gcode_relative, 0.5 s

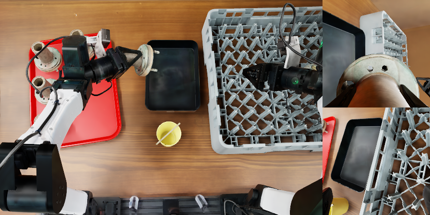R 356 -248 225, 51 54 -67, 26 -84 -48, 95. L 420 96 199, 50 -78 -38, -4 -46 89, 46. Camera 42 30 909, 30 -1 -95, -3 -100 0

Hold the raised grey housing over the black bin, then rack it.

T1 G91 G1 X-8.3 Y56.8 Z-0.1 A19.4 B3.1 C0.4 S95.0
T2 G91 G1 X-9.4 Y-45.1 Z5.4 A-18.0 B2.2 C-5.8 S0.0
